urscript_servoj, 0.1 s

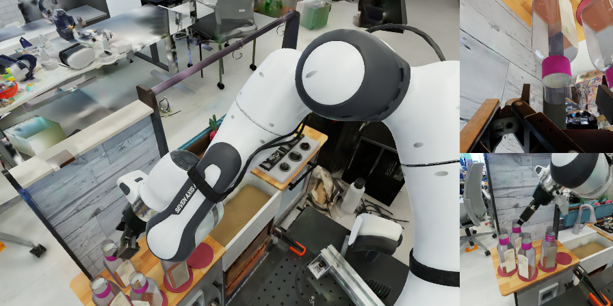R joints -28 47 39 -125 -14 188 -42, 621 206 211, 38 46 -81, -78 63 0, 72. Camera 153 295 919, 48 -52 -71, -74 -68 0
servoj([-0.4871, 0.8198, 0.6764, -2.1842, -0.2362, 3.2835, -0.7400])
rq_move(48)

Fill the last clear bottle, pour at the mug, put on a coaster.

servoj([-0.4883, 0.8063, 0.6680, -2.1930, -0.2352, 3.2694, -0.7302])
rq_move(49)
